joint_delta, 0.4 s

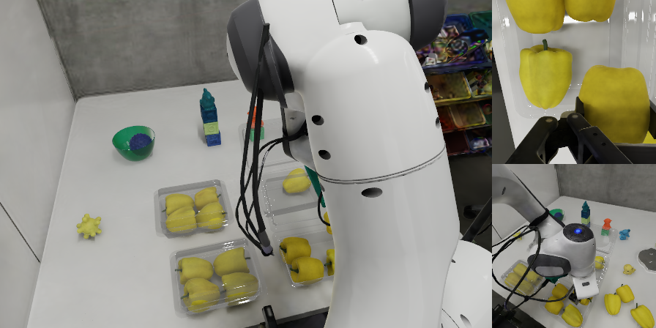R joints 21 32 -37 -139 53 157 35, 421 -189 124, 1 -1 -100, 100 -10 1, 60. Camera -112 214 860, 73 -19 -66, -26 -97 0

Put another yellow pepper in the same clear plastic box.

R528477491474480503500475
